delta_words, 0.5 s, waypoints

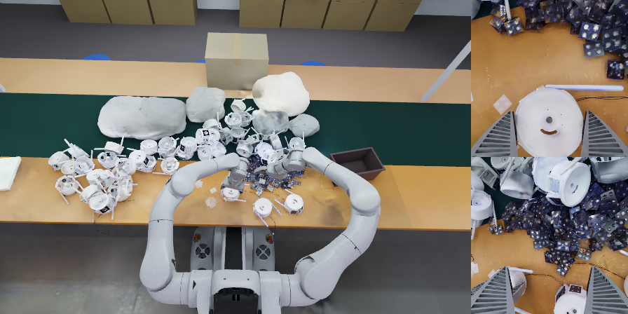R 189 1198 673, -27 93 26, 93 32 -19, 119. L 5 1307 642, -11 98 15, 97 13 -19, 103. Camera 1373, 2 83 55, 100 -2 0

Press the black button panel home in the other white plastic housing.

R left 1 tipaway 0 open 1 L down 18 tipaway 0 close 40
